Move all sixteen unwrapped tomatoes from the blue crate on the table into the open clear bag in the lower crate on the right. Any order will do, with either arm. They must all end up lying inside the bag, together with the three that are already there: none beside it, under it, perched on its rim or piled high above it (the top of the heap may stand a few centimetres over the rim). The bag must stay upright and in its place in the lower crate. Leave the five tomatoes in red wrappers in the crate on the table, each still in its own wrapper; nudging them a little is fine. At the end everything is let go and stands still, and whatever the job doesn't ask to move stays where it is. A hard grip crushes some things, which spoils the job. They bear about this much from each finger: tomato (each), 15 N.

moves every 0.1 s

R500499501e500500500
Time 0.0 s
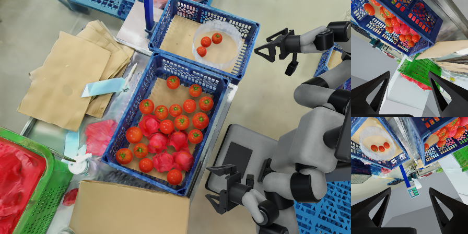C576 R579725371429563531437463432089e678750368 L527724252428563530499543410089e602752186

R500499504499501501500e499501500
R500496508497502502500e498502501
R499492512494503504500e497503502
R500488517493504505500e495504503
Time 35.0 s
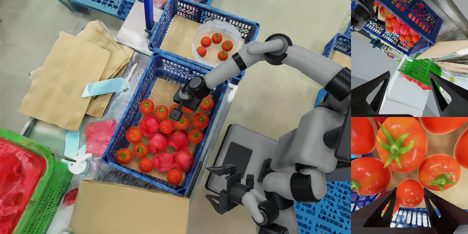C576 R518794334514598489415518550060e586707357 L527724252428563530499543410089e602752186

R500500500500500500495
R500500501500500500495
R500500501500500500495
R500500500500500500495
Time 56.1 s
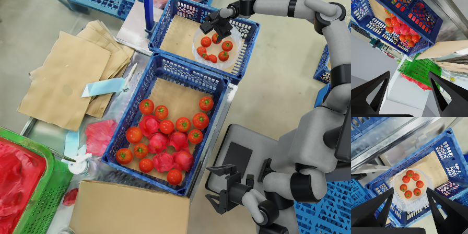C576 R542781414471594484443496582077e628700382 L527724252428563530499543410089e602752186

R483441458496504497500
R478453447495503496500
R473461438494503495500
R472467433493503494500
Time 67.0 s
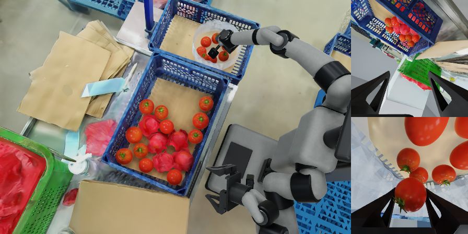C576 R573834430535592520437507577062e601727373 L527724252428563530499543410089e602752186

R498511498
R498505498
R497502499
R496501499
R497501499
R497501499
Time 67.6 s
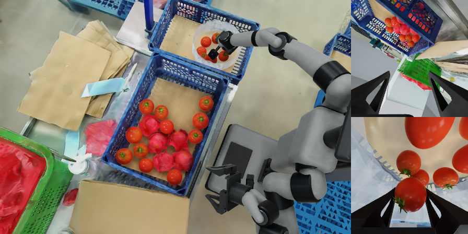C576 R573836430535592520437507577062e600729373 L527724252428563530499543410089e602752186

R498501500
R499501500
R499501500
hold
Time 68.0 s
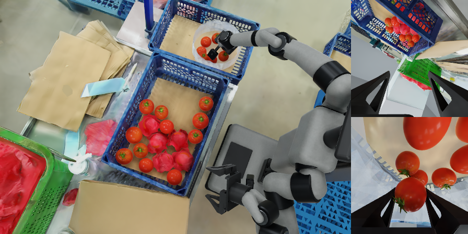C576 R572836430534592520436507577062e600729372 L527724252428563530499543410089e602752186

hold
hold
hold
R500499500500500500515
R499498500500499500515
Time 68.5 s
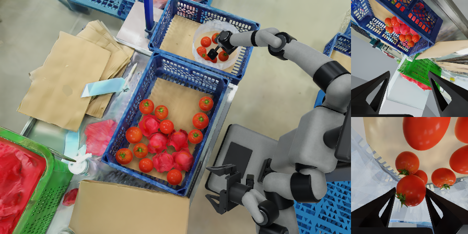C576 R572836430534592520436507577071e600728372 L527724252428563530499543410089e602752186

R498489498500500499510
R497480497
R491460495
R491445496
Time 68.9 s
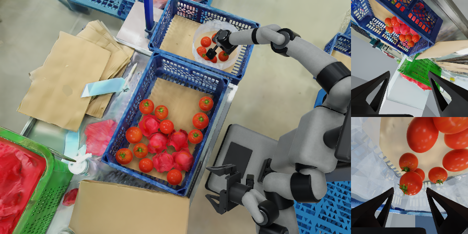C576 R569827427534592521435507576076e601721373 L527724252428563530499543410089e602752186

R488432496501501502500
R486426494501501503500
R486426492502501506500
R485426491504501510500
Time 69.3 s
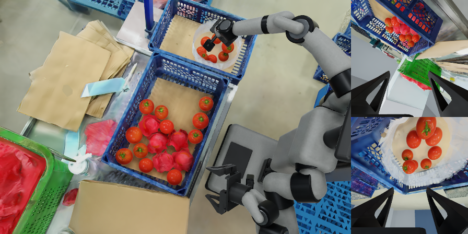C576 R562799423528593522434502575076e608701372 L527724252428563530499543410089e602752186

R486428489504501513500
R486428490504501515500
R486429486503502515500
R486431481503502515500
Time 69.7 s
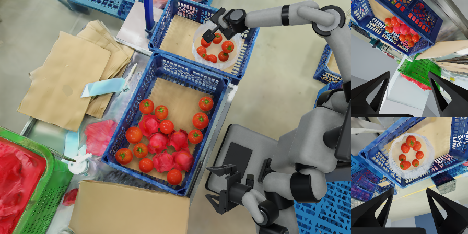C576 R555772417510596526436486575076e620685368 L527724252428563530499543410089e602752186

R484438468501502512500
R482442458499502511500
R483456445496503507500e511483488
R484467436494503503500e502487489
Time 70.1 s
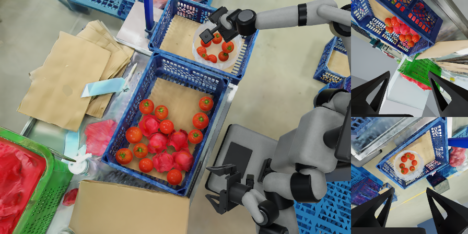C576 R547750399496597525441478578076e625676363 L527724252428563530499543410089e602752186

R486478432491504498500
R486484432490505494500
R480492428488505490500
R477499427488506488500
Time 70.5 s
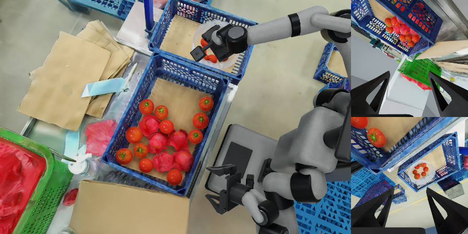C576 R540744373506599511447494584076e615674356 L527724252428563530499543410089e602752186

R478517430487507485500
R479531431486506483500
R483546439486506482500
R485553446488506482500
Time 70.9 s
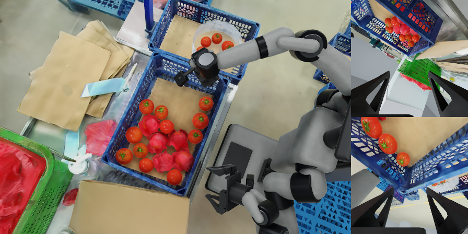C576 R531755349526596491457520588076e595681345 L527724252428563530499543410089e602752186

R491559462490506484500
R497561475492504487500
R503549488495503491500e479531488
R504536497497502494500e487521491
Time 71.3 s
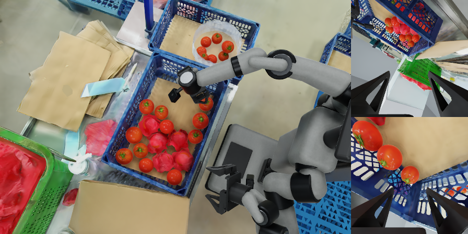C576 R530776341540590481466534588076e582695339 L527724252428563530499543410089e602752186

R500516498
R500505497
R501501499
hold
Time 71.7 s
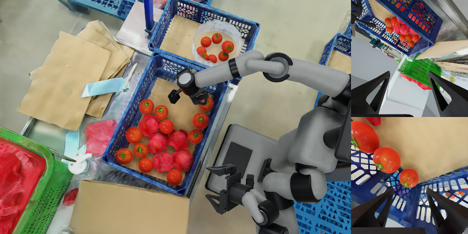C576 R529779340541589480466535587076e581698338 L527724252428563530499543410089e602752186

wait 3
R505508498499502500500
R510516496499503500500
R513521495498504500500
R514521496498505500500
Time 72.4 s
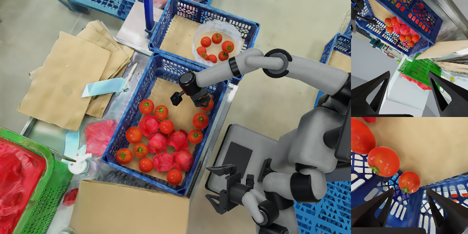C576 R532784338539589478468535588076e581699342 L527724252428563530499543410089e602752186

R511519497499504500500
R510517497e500505503
R509516496e499503499
R507515497
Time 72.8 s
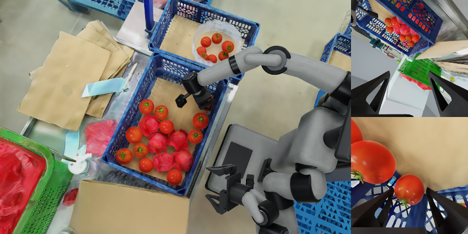C576 R537791338539589477471536589076e582701345 L527724252428563530499543410089e602752186

R501507497
R501503498
R501501498
R500500498
R500500498
hold
R500500499500500500495
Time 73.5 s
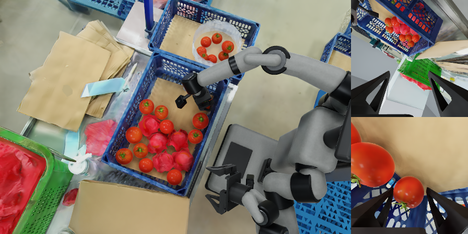C576 R537792337539589477470536589076e582702345 L527724252428563530499543410089e602752186

R500500499500500500495
R500500499500500500495
R501500499500500499495
R501501500500500499495
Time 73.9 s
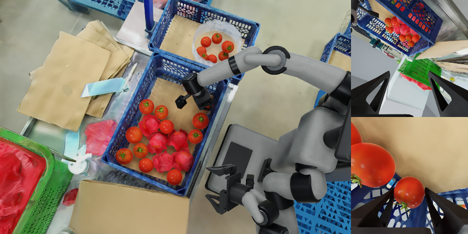C576 R537792337539589477470536588067e582702345 L527724252428563530499543410089e602752186

R500501501500500500495
R500500500500500500495
R500500501500500500495
R500500502500500500495
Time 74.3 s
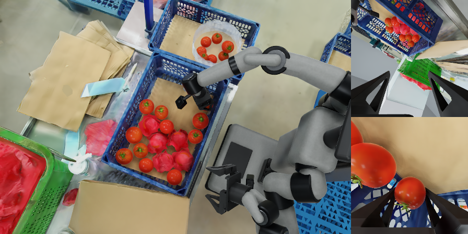C576 R537793337539589476471537588064e581702345 L527724252428563530499543410089e602752186

R500500501501500500495
R500500501500500500495
R499489501500500501508
R498478502501499502500
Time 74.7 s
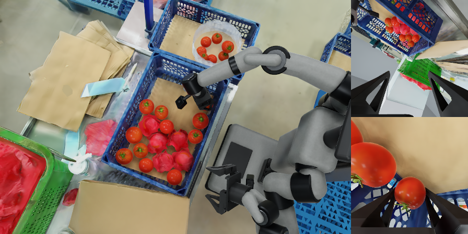C576 R537791336539589477470536588064e582700345 L527724252428563530499543410089e602752186

R496456503503499506500
R494441507506499509500
R493432515508498513500e530449493
R493431519508497516500e536449492
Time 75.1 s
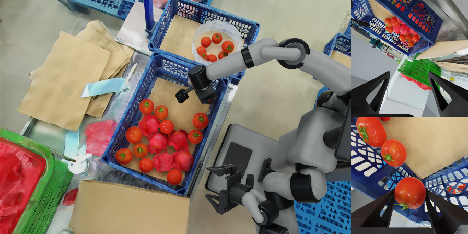C576 R535770339528595484463526589064e590686344 L527724252428563530499543410089e602752186

R498446523508498514500
R500460525506499512500
R502482516503500506500
R502494507
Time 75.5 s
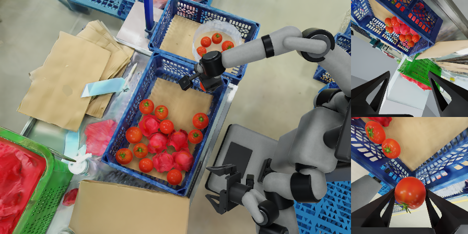C576 R535757346516598491459515590064e600676345 L527724252428563530499543410089e602752186

hold
hold
hold
R501492505
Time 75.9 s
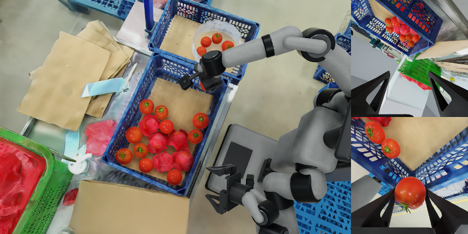C576 R535757347516598491459515590064e601676345 L527724252428563530499543410089e602752186

R502486511
R505478523500499500500
R507474534
R510484551500496502500
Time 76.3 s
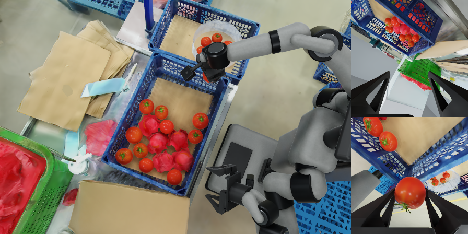C576 R537749356516598492456515588064e605673345 L527724252428563530499543410089e602752186

R511498559500493504500
R516516564500490503500
R518528564500487503500
R518538561501483503500
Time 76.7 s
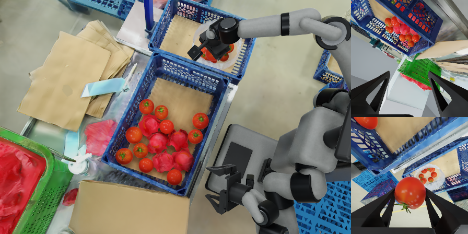C576 R541755380511599496440510579064e613675355 L527724252428563530499543410089e602752186

R518540561503482503500
R518544557505480503500
R517547554507479503500
R519550552509479502500
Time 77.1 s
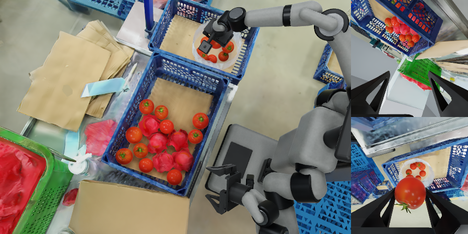C576 R547772402506600508418500557064e617682364 L527724252428563530499543410089e602752186

R520551551510479501500
R521552549511479499500
R521553547512479498500e499530520
R522555545513480496500e497534520
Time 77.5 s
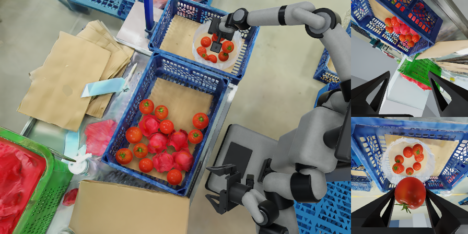C576 R554792422501596527404494528064e616692371 L527724252428563530499543410089e602752186

R524556544513482496500
R523553540512484495500
R521550534510486494500
R513545524507489495500
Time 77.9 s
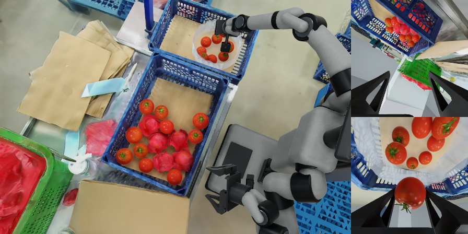C576 R563811439500590543400496507064e612706375 L527724252428563530499543410089e602752186

R509542517506491496500e492536507
R507538511504493497500e494532505
R507534510503496498500
R508529508503497497500
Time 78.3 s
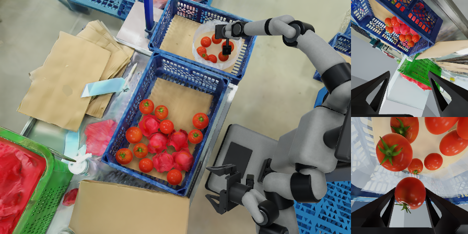C576 R565825444499588548400500498064e609717377 L527724252428563530499543410089e602752186

R503526503502497498500
R497523499
R496520498501498500500
R499512499
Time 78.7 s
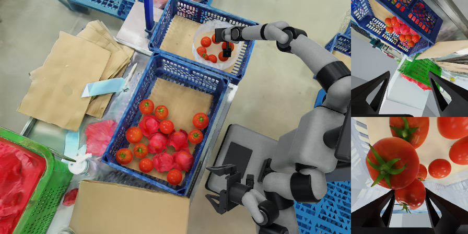C576 R565832445499587550400502495064e606725376 L527724252428563530499543410089e602752186

R500505500
hold
hold
hold
